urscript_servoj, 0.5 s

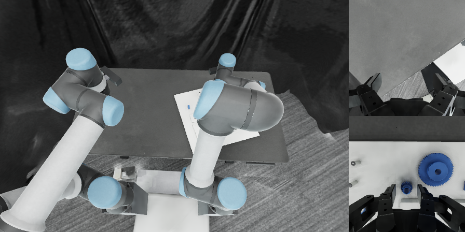R joints -196 -67 110 -133 -90 -32, 572 -269 39, 0 1 -100, 28 -96 0, 37. L joints -204 -117 115 -89 -89 17, 332 252 310, 1 1 -100, -65 -76 -1, 85. Camera -92 -42 1046, 46 2 -89, 1 -100 -2
servoj([-3.4130, -1.1636, 1.9159, -2.3276, -1.5662, -0.5524]) # right
rq_move(143) # right
servoj([-3.5584, -2.0405, 2.0060, -1.5457, -1.5601, 0.2897]) # left
rq_move(0) # left

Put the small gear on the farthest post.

servoj([-3.4134, -1.1484, 1.9251, -2.3513, -1.5666, -0.5526]) # right
rq_move(144) # right
